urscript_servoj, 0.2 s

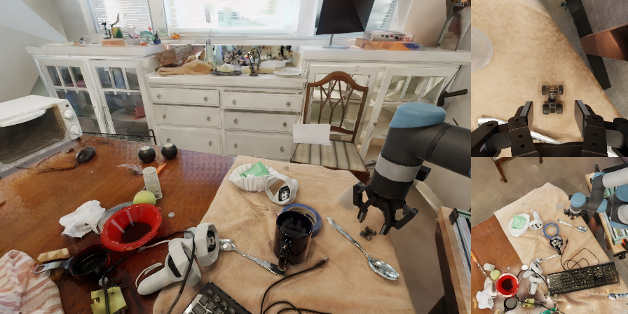R joints -206 -100 150 -140 -90 85, 304 -1 57, -1 0 -100, -93 36 1, 44. Camera 383 529 502, 45 -72 -52, -85 -53 -1
servoj([-3.5974, -1.7507, 2.6266, -2.4398, -1.5727, 1.4803])
rq_move(123)

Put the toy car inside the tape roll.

servoj([-3.5982, -1.7349, 2.6317, -2.4592, -1.5719, 1.4796])
